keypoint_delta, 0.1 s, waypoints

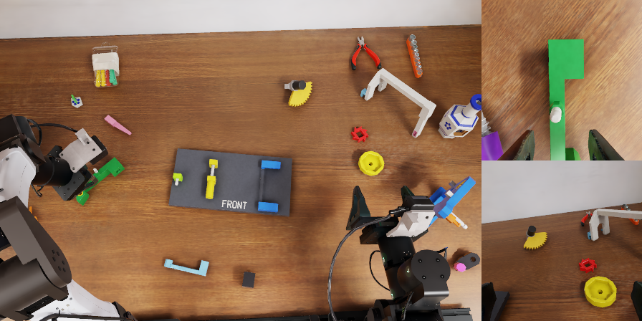R 272 729 219, -7 17 98, 99 13 4, 94. L -335 849 293, 25 94 25, 69 0 -73, 38. Camera 906, 1 93 36, 100 -1 0

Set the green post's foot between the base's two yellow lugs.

R500500500 L502500508498500503505500496
